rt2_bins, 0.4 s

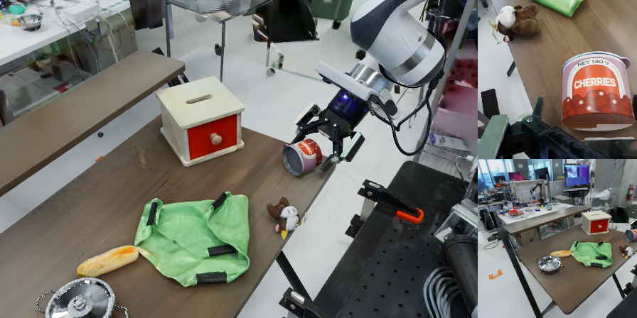R 521 -195 27, 21 74 -64, 96 -28 0, 88. Camera 208 438 610, 47 -60 -64, -79 -61 0

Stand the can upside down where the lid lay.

0 133 131 128 128 128 128 0
